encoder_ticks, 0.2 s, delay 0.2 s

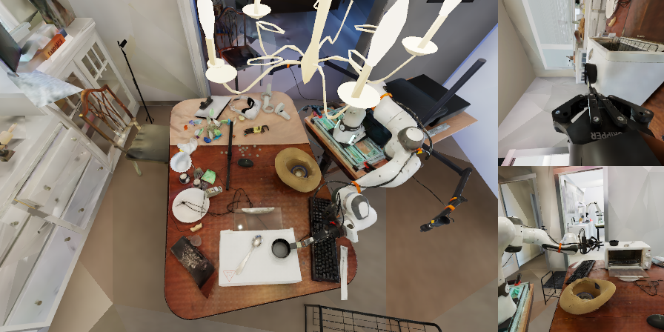R joints 99 96 -78 -91 -35 165 43, 662 491 238, 100 -8 -4, -4 0 -100, 3. Camera 991 578 1195, -24 -49 -84, -90 43 0
3173,3144,1158,1016,1651,3929,2536,3

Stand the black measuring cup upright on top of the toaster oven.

3175,3146,1159,1014,1651,3929,2539,26
